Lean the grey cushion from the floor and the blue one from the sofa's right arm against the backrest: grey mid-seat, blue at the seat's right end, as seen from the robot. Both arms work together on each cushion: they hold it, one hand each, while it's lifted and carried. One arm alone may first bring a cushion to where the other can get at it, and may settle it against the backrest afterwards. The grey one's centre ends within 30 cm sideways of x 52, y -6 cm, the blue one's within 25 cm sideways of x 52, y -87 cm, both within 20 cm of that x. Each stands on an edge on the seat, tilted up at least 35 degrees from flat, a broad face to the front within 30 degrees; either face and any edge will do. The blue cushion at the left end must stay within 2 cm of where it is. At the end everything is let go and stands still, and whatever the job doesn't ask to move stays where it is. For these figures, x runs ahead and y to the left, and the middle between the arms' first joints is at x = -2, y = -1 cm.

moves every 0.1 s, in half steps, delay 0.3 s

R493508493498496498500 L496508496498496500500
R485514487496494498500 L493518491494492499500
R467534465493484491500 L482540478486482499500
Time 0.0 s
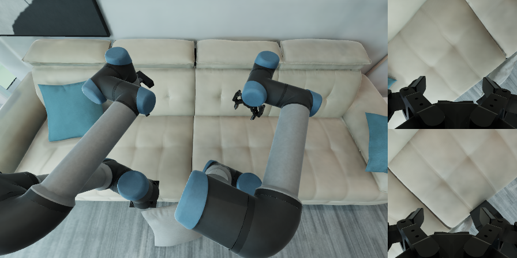C559 R559667368498600497573500431084 L435664372501600500572500431085

R454548450489478489500 L472558470480474498500
R436570426485466483500 L460584452472460498500
R429580418481462482500 L457596444468454497500
R424588405482456480500 L453604438466450497500
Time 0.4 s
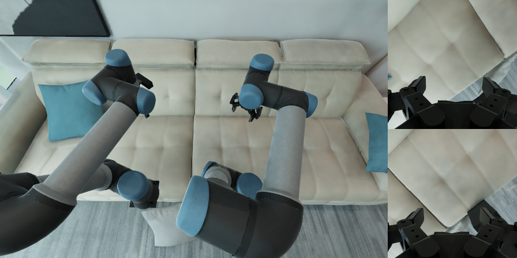C559 R555671365501600494577495436084 L433668370502600496577496436085

R426588403482456480500 L455604438466450497500
R430588400485454483500 L455604434466450497500
R434590398485454483500 L458602430466448497500
R441588395485452483500 L458600428466448499500
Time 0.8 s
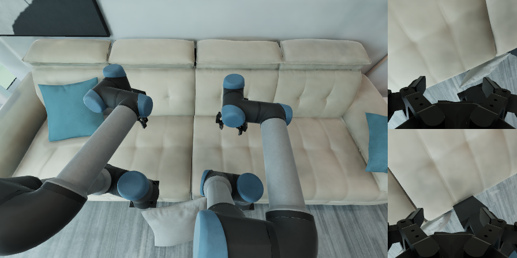C559 R542685350515598485588480458084 L426684360507597478591485462085

R445588393485452483500 L460598426464448499500
R451588387487450485500 L462598425464448499500
R453588386487452487500 L465596421464446499500
R462586380487450487500 L465596417466446501500
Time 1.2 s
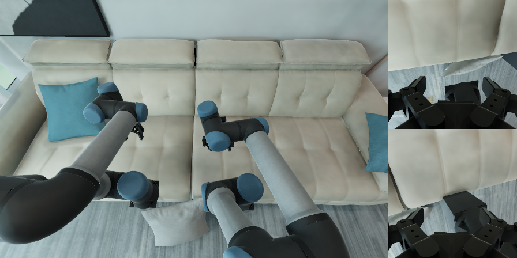C559 R530700332530594483594468487084 L418702348518591463598479497085

R466584381487450487500 L467594415466446501500
R476582376489448489500 L471592411466444501500
R481580374489448491500 L474588409464444501500
R489576369491446493500 L476586406464442501500
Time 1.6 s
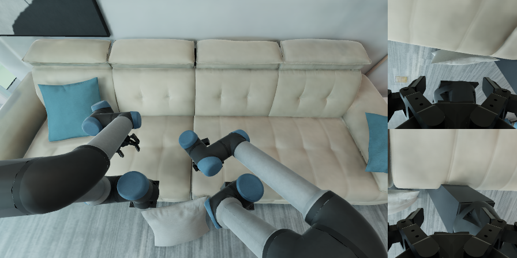C559 R522716312542590488590460519084 L411719335533582453592482534085

R493574369491446493500 L478584406464444501500
R501570368490446495500 L484584404466442501500
R505568366488446495500 L486582402466444501500
R513566365490446497500 L490580401466442503500
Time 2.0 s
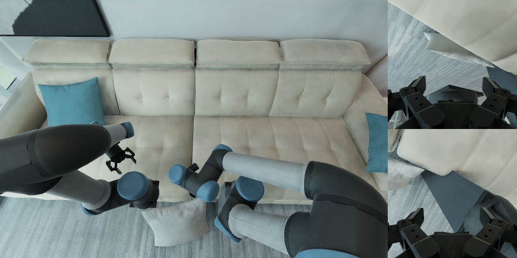C559 R518730289549587498576458550084 L406735319550571451575494566085

R517564365490446499500 L494580403466444503500
R521564367492446501500 L500580408465444505500
R521562367490446503500 L502580410468444503500
R523564367492448503500 L503580414468446503500
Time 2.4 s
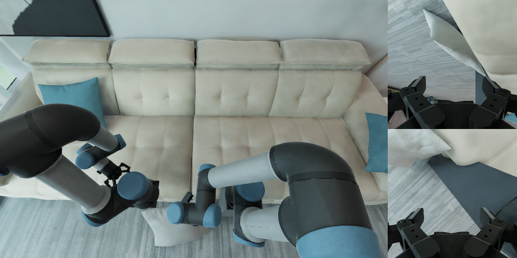C559 R518742265549586510554461575084 L403750303565563458546511588085

R525562368492450505500 L505580418470446503500
R529562374494452505500 L508582428469450505500
R528558380491454507500 L507582436473452506500
R526550402494462505500 L508572453478462504500
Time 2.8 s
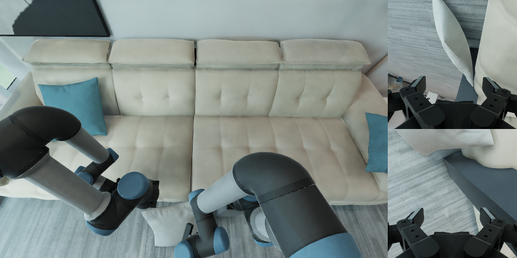C559 R521753241542588520526467591084 L402765287576558471513530594085

R523542420494470505500 L507562464482468502500
R518528449498482504500 L506542478488480501500
R513520467498488504500 L505528484492486499500
R507510487 L505510492496494500500
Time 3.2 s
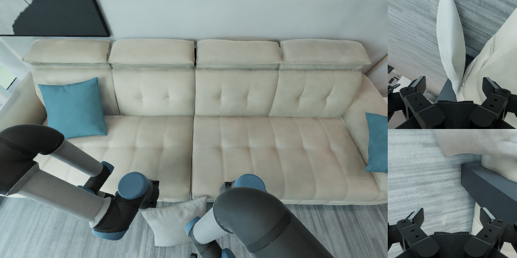C559 R525763220532591526502472596084 L403779277581557484486545588085

R504506496 L504504496
R504500502 L504500498
R504500502 L504498498
R504500502 L504498498
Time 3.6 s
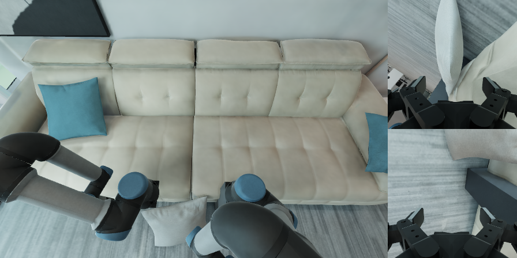C559 R527766214528592526496474596084 L403784275582557488479549585085

L504498498
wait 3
L512504495
L525510490502498498500
L552526482504496498500
L572538480504494498500
L586550481
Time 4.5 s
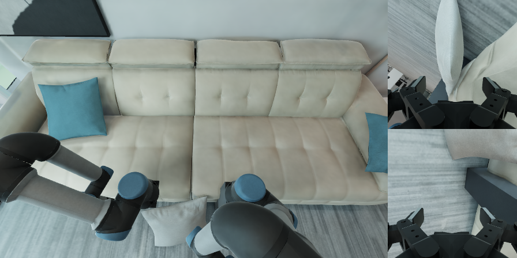C559 R527766214528592527496473596084 L405784274582556488479549584085

L587554487
L569546492
L555534495
L528520496500500500460
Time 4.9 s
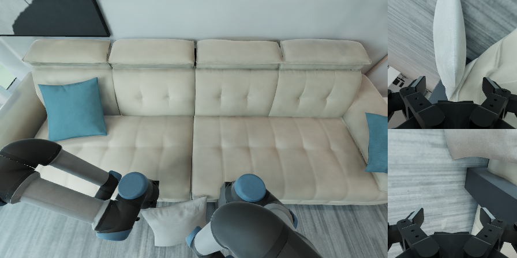C559 R527766214528592527496473596084 L417792271582556491477548585085

L518512498500500500460
L506504501500500500460
L502502502502500500460
L500500502500500500460
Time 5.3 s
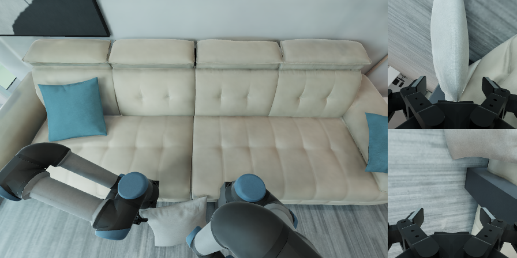C559 R528766214528592527496473596084 L426797270582556491477548585076

L500500500500500500460
L500500500500500500470
L500500500502500500473
L500500500500500500473
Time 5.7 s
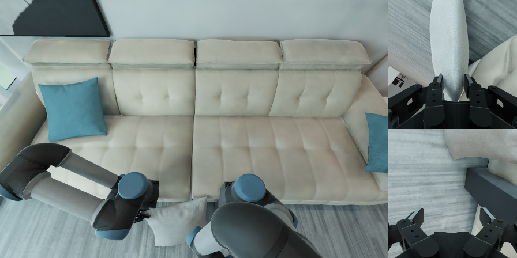C559 R528766214528592527496473596084 L427798270582556491477548585029

L500500500500500500474
hold
hold
hold
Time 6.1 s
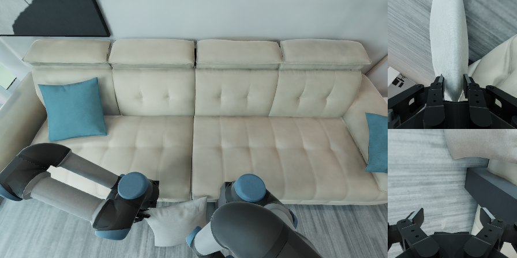C559 R528766214528592527496473596084 L427798270582556491477548585026

L502496494502500500490
L505492488504500500490
L512480473510500503490
L519472463514502505490
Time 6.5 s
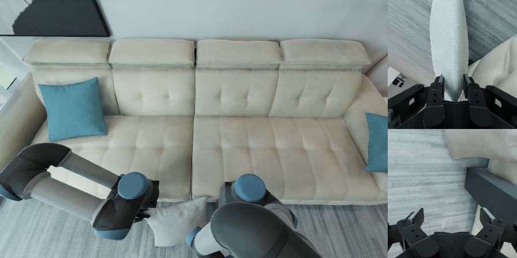C559 R528766214528592527496473596084 L427798270582556491477547585026

L529460444519504508490
L534454433523504510490
L539452421527506510490
L543454421527508510490
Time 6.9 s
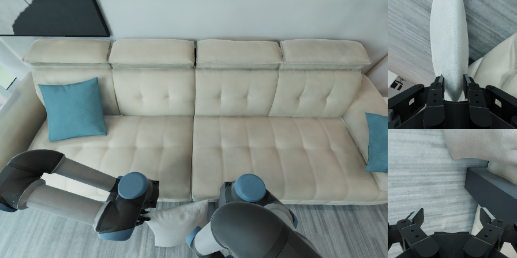C559 R528766214528592527496473596084 L429794265581558495476541588026

L545460421527510508490
L547464422527512508490
L543474421528512506490
L541480419528514506490
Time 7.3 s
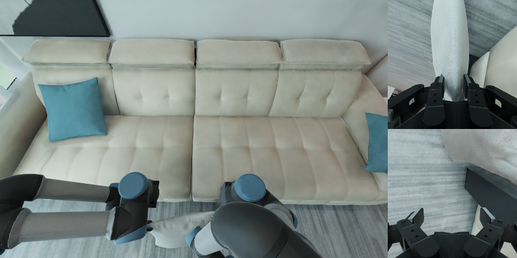C559 R528766214528592527496473596084 L436786251577564501478525594026

L537488419530514505490
L500500500500500500490
L500500500500500500490
L489502539490496497490
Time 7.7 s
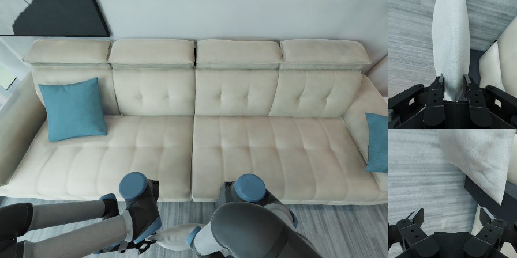C559 R528766214528592527496473596084 L443782239575566506484509598026

L498500522494498498490
L497500508
hold
hold
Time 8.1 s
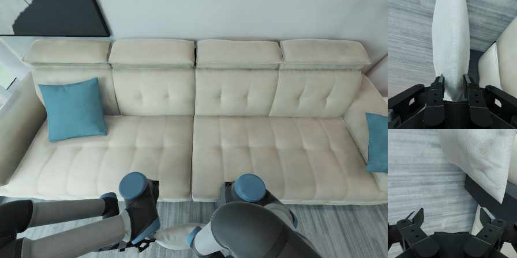C559 R528766214528592527496473596084 L442782241575566506483510598026

hold
hold
R499502512498498498500
R498504524
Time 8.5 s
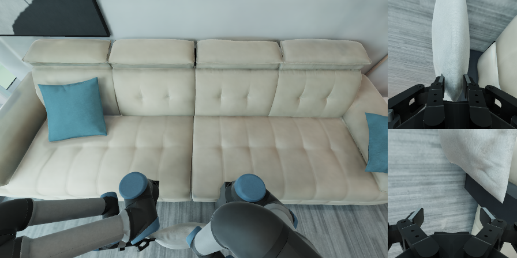C559 R528766214528592527496473596084 L442782241575566506483510598025

R494508552492494497500
R490512569488492497500
R489516587484490497500
R490518590486490497500
R492524592486490497500
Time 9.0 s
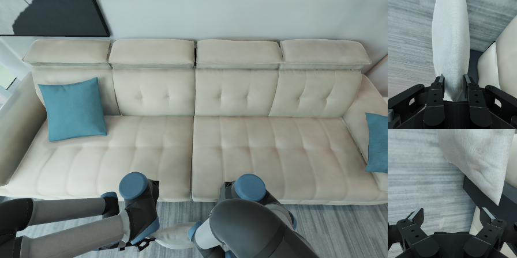C559 R527767220529592525493476597084 L442782241575565506483510598025

R494528590486490495500
R499538584488492495500
R503546579488492497500
R513562555494496498500
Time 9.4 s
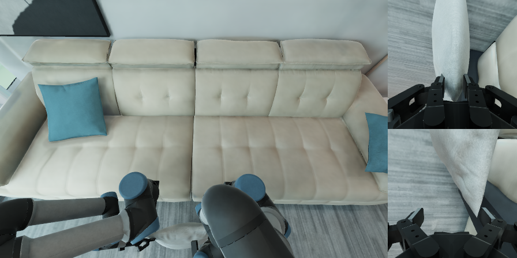C559 R526771236529594519486485598084 L442782241575565506483510598025

R521572534
R521566512
R517550509
R508530505498500500460
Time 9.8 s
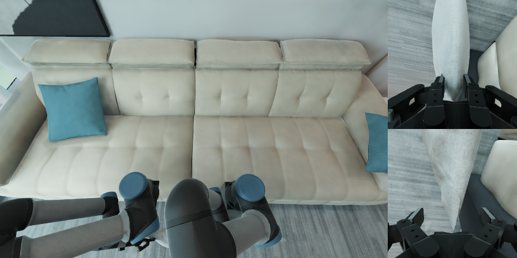C559 R527780249530594514482491598084 L442782241575565506483510598025

R506518504498500500460
R500508500500500500460
R502504500500500500460
R500502500500500500460
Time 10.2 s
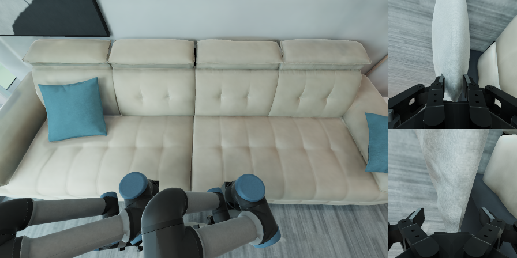C559 R530788250530594514482491598075 L442782241575565506483510598025

R500502500500500500460
R500502500500500500469
R500502500500500500471
R500502500500500500471
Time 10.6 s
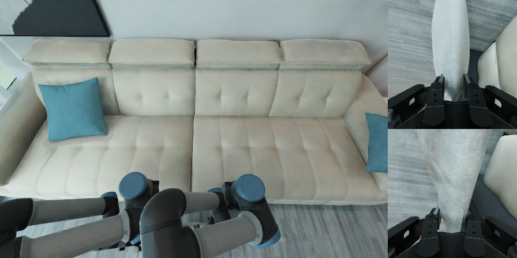C559 R530788250530594514482491598030 L442782241575565506483510598025

R500500500500500500472
R500500502
hold
hold
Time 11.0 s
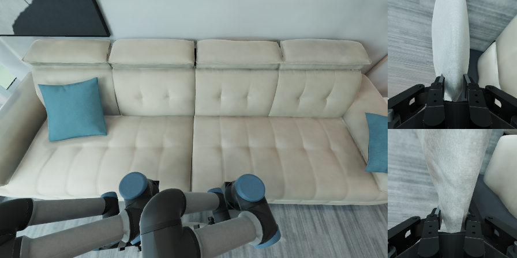C559 R530788250530594514482491598028 L442782241576565506483510598025

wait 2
R502498496 L502494496502500502490
R505494492504502502490 L507486493504502502490
R514482481510502505490 L516466481507502507490
R520474472513502509490 L524450474511502509490
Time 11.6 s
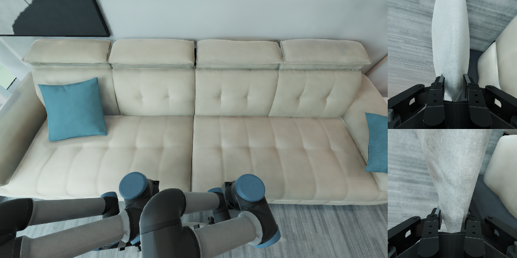C559 R530788250530594514482491598027 L442782241575565506483510598025

R532462459517502513490 L537428463517502513490
R538458451519504516490 L546418460519504516490
R547456448519506518490 L556408459519506518490
R548458450518508520490 L559406463518508520490
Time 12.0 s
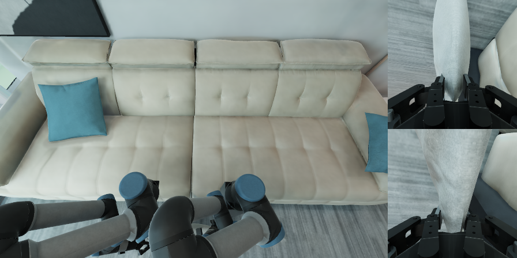C559 R533785247527594519483485597027 L445775238573568509484504599025

R552464454514510521490 L566404474516510521490
R554466456514510521490 L570404480514510521490
R556470461510512523490 L573406490510512521490
R555470463508514523490 L575406496508512521490
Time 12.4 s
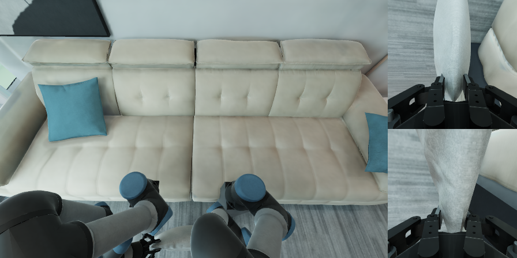C559 R541778238518594530490472595027 L455759231565574515489490599025

R549474468504514520490 L568416506506514521490
R543476471505512516490 L561424509504512518490
R528482480503510512490 L541448510501510512490
R519486488501506508490 L530464507499506508490
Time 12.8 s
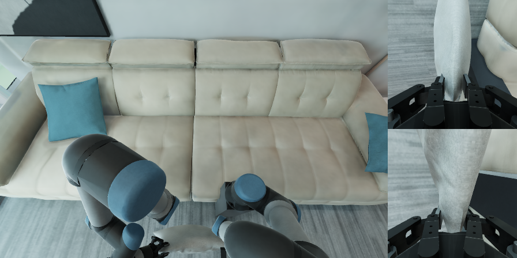C559 R551772231507593535502465594026 L468742229556581516498482598025

R508494495 L512486503
R504496496 L506494501
hold
hold
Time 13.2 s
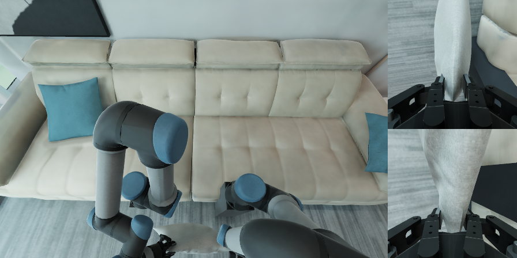C559 R556769228502593537510463592026 L475733231551585513506481598025

hold
hold
R502498496500502502490 L506492502500502502490
R506496495500504504490 L511484507
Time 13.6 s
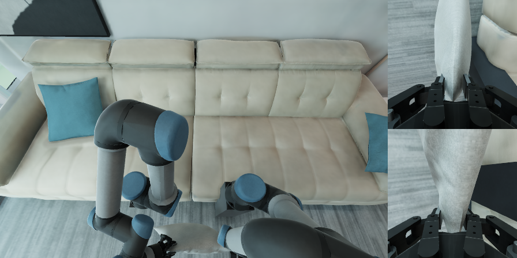C559 R556769228502593537510463592026 L475733231550585513506481598025

R513488489499510508490 L527464516501508508490
R519482486499512512490 L536450521501512510490
R526472480499518516490 L551428532501520516490
R526468478498522518490 L557418539498522518490
R522458478498526518490 L560410547498526520490
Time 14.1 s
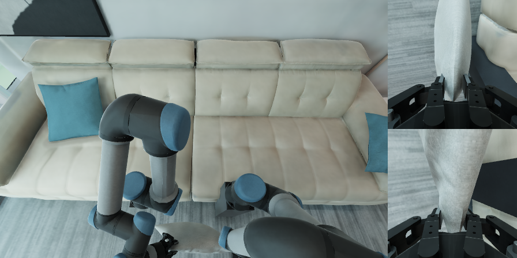C559 R558768227501593537515464592026 L478729232548587512509481598025

R518454481498526518490 L556410551496526518490
R509448485497526516490 L551410559495526516490
R503444488495526514490 L547410564495526514490
R495438494493528511490 L538412569493528513490
